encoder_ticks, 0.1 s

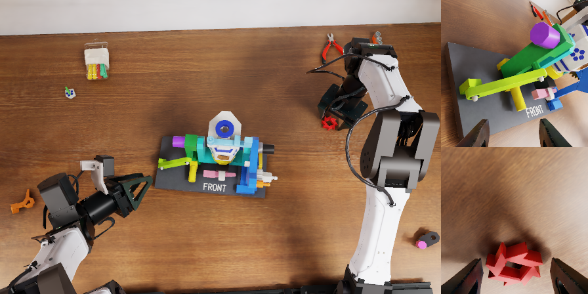R joints -6 141 118 -74 -5 33, 441 -286 18, -13 11 -99, -65 -76 0, 52. L joints 21 77 19 9 65 3, 274 194 101, 58 -74 -33, -40 -61 68, 38. Camera 33 35 906, 36 -2 -93, -4 -100 1
1978,3653,3386,1201,1989,2426,52,2290,2930,2260,2150,2782,2079,38

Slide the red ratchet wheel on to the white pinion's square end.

1977,3652,3381,1207,1984,2427,53,2290,2930,2260,2150,2782,2079,38
